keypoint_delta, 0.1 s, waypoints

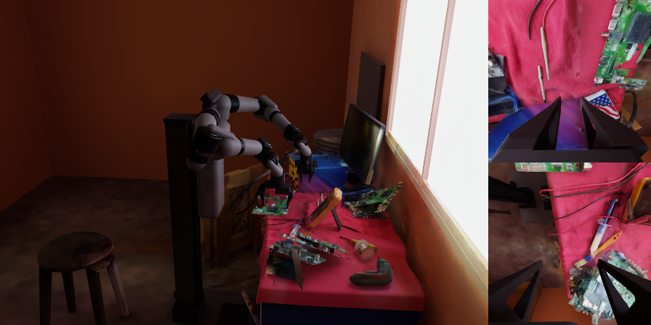R 126 751 1566, -3 100 0, 99 3 -14, 89. L 286 770 1867, 1 100 2, -100 1 7, 32. Base. Camera 876, 0 34 94, 100 0 0

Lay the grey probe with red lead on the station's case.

R501500501499500500499500500 L554531462499499500489501498 B500500500
